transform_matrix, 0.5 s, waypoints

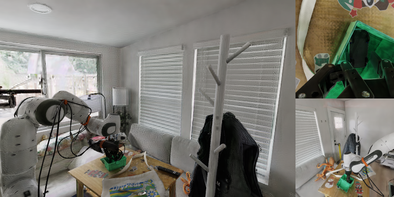R 506 157 34, -2 4 -100, -36 93 5, 39. Camera -49 -738 623, 70 71 -13, 71 -70 2
matrix: -0.933 -0.361 -0.018 0.506 -0.361 0.931 0.045 0.157 0.001 0.048 -0.999 0.034; gripper: 0.039

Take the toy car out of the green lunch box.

matrix: -0.937 -0.341 -0.076 0.506 -0.338 0.940 -0.041 0.155 0.086 -0.013 -0.996 0.033; gripper: 0.038
